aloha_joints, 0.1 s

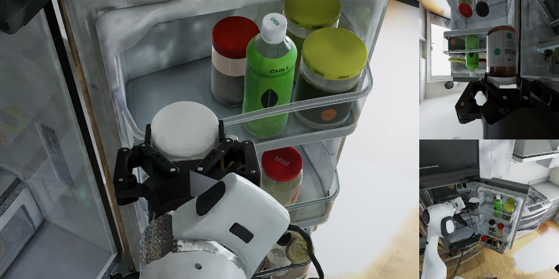R joints -42 -36 11 -89 -20 119 24, 353 -217 790, 55 -76 -34, 81 59 -1, 73. Camera 128 88 1329, 30 -47 -83, -84 -54 0
[-0.736, -0.637, 0.200, -1.553, -0.343, 2.069, 0.411, 0.82]

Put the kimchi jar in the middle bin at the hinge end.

[-0.723, -0.864, 0.170, -2.007, -0.364, 2.359, 0.493, 0.37]
